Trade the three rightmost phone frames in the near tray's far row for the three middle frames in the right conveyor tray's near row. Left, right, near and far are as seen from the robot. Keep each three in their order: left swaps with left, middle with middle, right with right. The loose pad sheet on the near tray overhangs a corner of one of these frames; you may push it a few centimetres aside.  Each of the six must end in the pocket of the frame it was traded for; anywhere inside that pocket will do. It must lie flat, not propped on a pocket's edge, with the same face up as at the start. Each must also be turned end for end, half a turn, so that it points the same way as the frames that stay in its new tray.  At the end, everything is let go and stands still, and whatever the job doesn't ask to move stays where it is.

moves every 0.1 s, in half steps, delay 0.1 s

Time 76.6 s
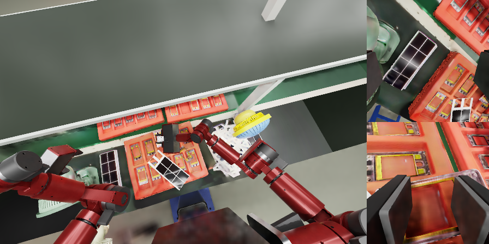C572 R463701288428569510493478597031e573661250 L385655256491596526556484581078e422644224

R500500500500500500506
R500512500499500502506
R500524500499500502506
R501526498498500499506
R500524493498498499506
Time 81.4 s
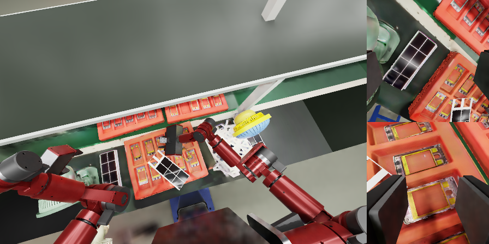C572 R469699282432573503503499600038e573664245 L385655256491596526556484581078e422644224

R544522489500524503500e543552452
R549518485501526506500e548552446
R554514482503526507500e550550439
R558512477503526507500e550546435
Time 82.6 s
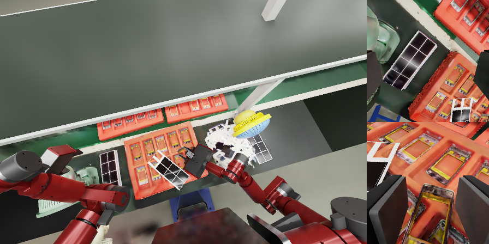C572 R500698270433561542554500584038e600686211 L385655256491596526556484581078e422644224

R505500496e505500493
hold
hold
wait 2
R500512500500500500475
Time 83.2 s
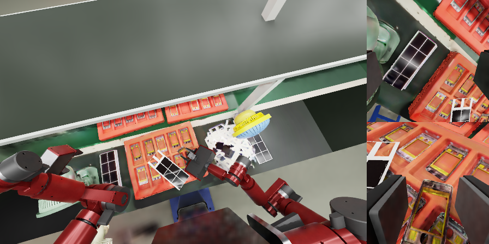C572 R502698269434561543555500584038e601686209 L385655256491596526556484581078e422644224

R498524499500500500475
R500524497500498500491
R501524498
R502526501
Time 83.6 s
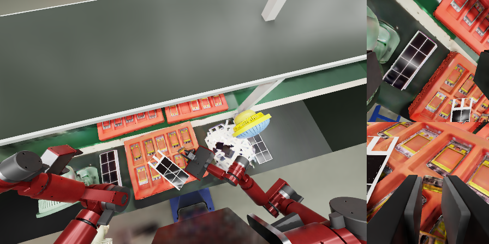C572 R501702269433561543554500584015e603687209 L385655256491596526556484581078e422644224

R501526498
R501522498
R500514500
R500512500
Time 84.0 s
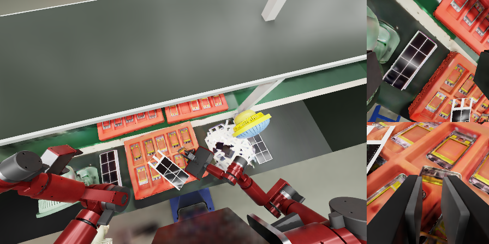C572 R501706269433561543554500584015e605687208 L385655256491596526556484581078e422644224

R500514500
R501510498
R501508498
R500508500
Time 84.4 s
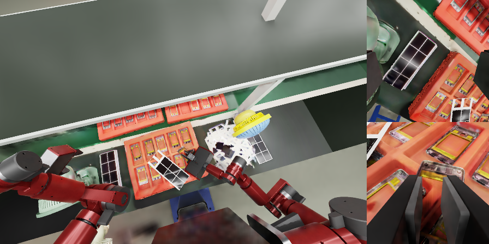C572 R501709269433561543554500584015e605687208 L385655256491596526556484581078e422644224

R500506500
R500504500
R500504500500500500514
R500502500500500500514
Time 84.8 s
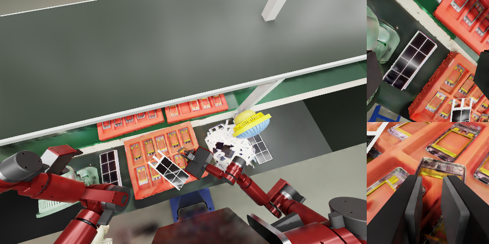C572 R501710269433561543554500584017e606687208 L385655256491596526556484581078e422644224

R501488498500500500507
R501476498500500500507
R497480500500500500507
R497480500500500500507
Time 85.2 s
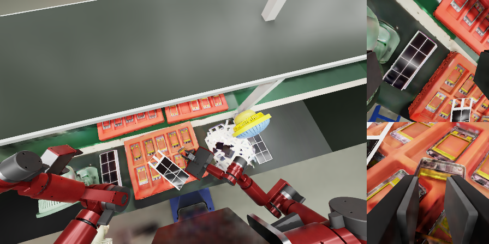C572 R502707268433561543554500584020e605687208 L385655256491596526556484581078e422644224

R499472502500500500507
R499480502500500500507
R499494502502500501507
R500498500502500501507
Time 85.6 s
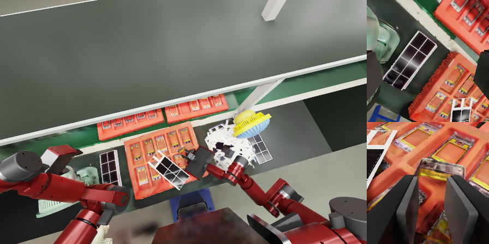C572 R501703268433561543554500584020e603687209 L385655256491596526556484581078e422644224

R500500500500500500507
R500500500500500500507
R499502516500502500507e494500508
R498506562500512500507e479496530
R495504616501522498507e461490556
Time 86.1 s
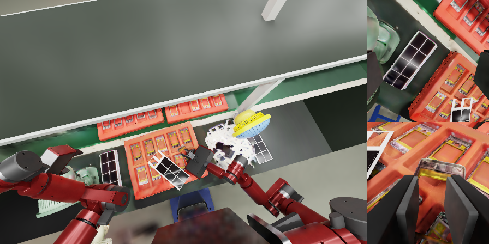C572 R501704272435561544556500583020e602686211 L385655256491596526556484581078e422644224

R494496652501526498507e446480577
R492486665503528500507e439470587
R489478663502528501507e438460589
R487470645500526503507e440454583
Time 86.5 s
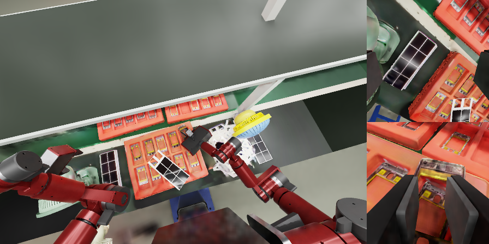C572 R501704305446562557572499570021e592681226 L385655256491596526556484581078e422644224

R486466617500520503507e448452568
R486470583499514502507e459458552
R490478546499508502507e475472532
R493488517502502501507e492490511
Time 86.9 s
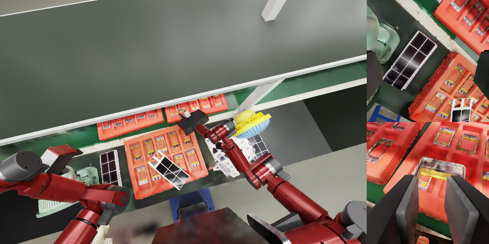C572 R499699327454562564581500559021e582673239 L385655256491596526556484581078e422644224

R498498503502500501507
R500500500500500500507
R500500500500500500507
R500498500500500500507
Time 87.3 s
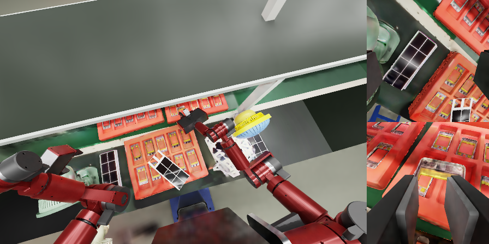C572 R498698328454561564581500558021e581672240 L385655256491596526556484581078e422644224

R500500500500500500507
R499502504500500500507e499498502
R499512516500502500507e496492509
R495520531500504500507e493486517
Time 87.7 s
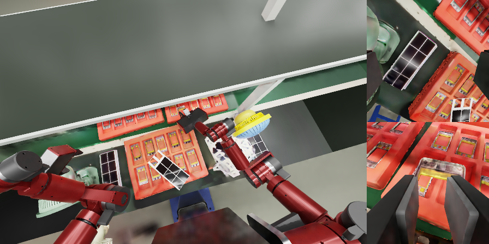C572 R498699329454561564581500558021e581671241 L385655256491596526556484581078e422644224

R496530541498504499507e490480525
R498534548500506500507e489476529
R503536551500506500507e489474529
R506538548500506500507e488472531
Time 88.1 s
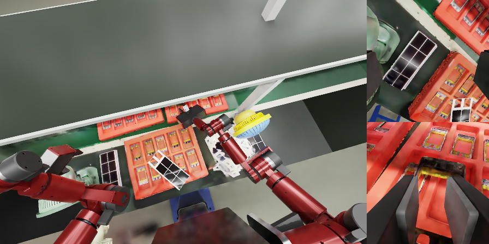C572 R498706339457561566584500555021e579667246 L385655256491596526556484581078e422644224

R506536543500506500507e488470531
R510532538500506500507e491470528
R511524530500506500507e491474523
R510518521500504500507e493480517
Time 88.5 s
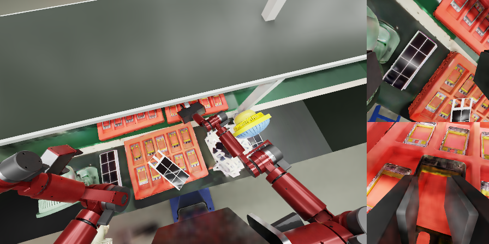C572 R500714348460561568586500551020e577661252 L385655256491596526556484581078e422644224

R505510513500502500507e495488511
R502502504498500499507e498494503
R500500500500500500507
R498500499500500500507
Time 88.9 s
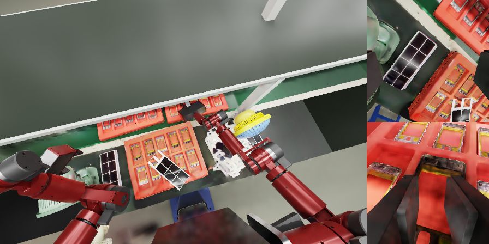C572 R501716350461561569587500550020e576659254 L385655256491596526556484581078e422644224

R498500499500500500507
R499498502500500500507
R500500500500500500507
R500498500500500500507
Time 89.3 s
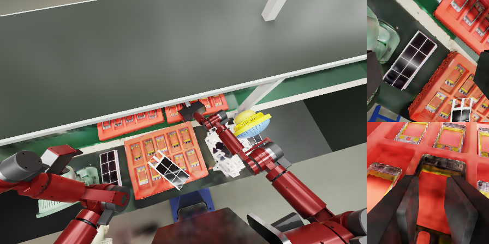C572 R501715350461561569587500550020e575659254 L385655256491596526556484581078e422644224

R500502500500500500507
R499500502500500500507
R500500500500500500507
R500498500502500501507
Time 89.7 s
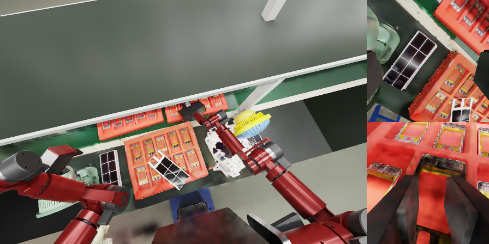C572 R500715350461561569587500550020e575659254 L385655256491596526556484581078e422644224

R501502498500500500507
R500502500500500500507
R500500500500500500507
R500498500500500500507
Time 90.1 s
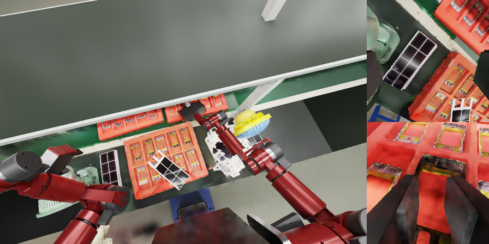C572 R501716350461561569587500550020e575659254 L385655256491596526556484581078e422644224

R500500500500500500507
R500500500500500500507
R500500500500500500507
R500500500500500500507
R500512500500500500507
R499524502500500500507
R499520502500500500507
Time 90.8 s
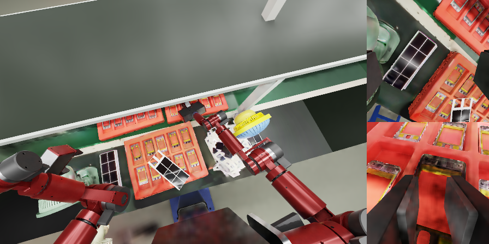C572 R501718350461561569587500550020e575658254 L385655256491596526556484581078e422644224

R500516500500500500507
R500518500500500500507
R500516500500500500507
R498512499500500500507
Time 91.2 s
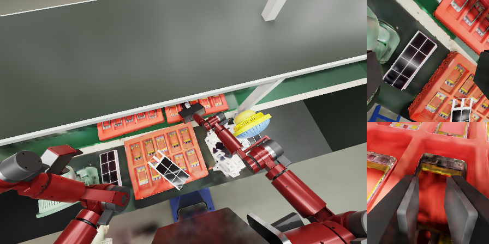C572 R501722350461561569587500549020e574656256 L385655256491596526556484581078e422644224

R498506499501500498496
hold
hold
hold
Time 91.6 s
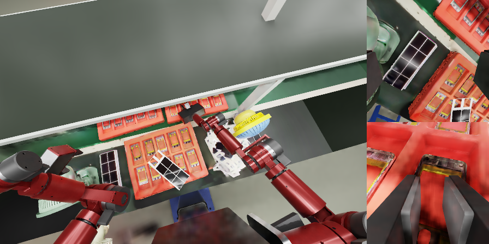C572 R500723350461561569587500549017e573655256 L385655256491596526556484581078e422644224

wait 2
R500494500
R500488500
R502482501
R502476501
